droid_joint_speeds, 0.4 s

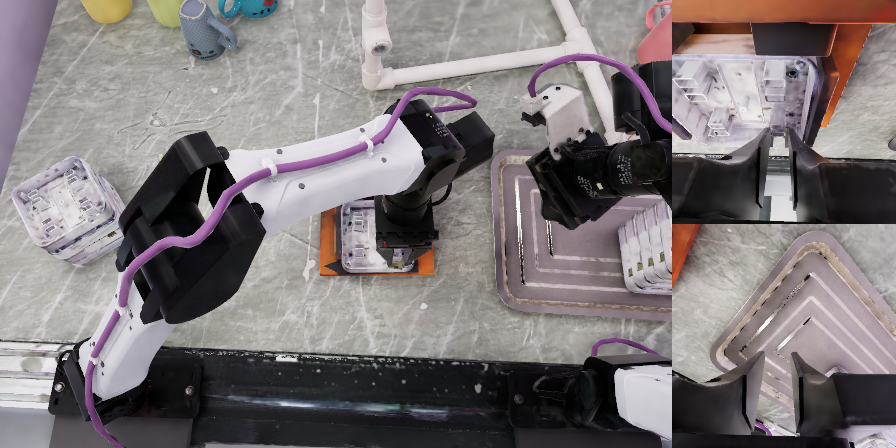R joints 5 74 50 -46 -12 -33, 248 -265 102, 32 24 -92, 64 -77 2, 30. L joints -57 130 104 -66 2 -59, 193 -62 35, -4 0 -100, 3 -100 -1, 20. Camera -2 7 706, 34 3 -94, 3 -100 -2

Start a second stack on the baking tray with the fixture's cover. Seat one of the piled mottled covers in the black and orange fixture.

[0.00, 0.00, 0.00, 0.00, 0.00, 0.00, 0.65, 0.05, -0.05, 0.21, -0.26, -0.01, 0.07, 0.77]
